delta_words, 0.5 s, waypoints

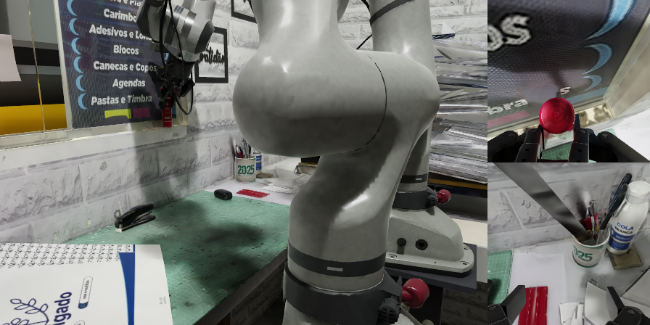R 92 197 1333, -52 72 46, 67 1 74, 88. L -238 55 1183, -39 81 44, 76 0 65, 30. Camera 372, 0 20 98, 100 0 0

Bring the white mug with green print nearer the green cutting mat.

R left 32 down 67 away 52 tipaway 9 cw 5 tipleft 8 close 1 L right 35 up 55 near 28 tipaway 0 close 30
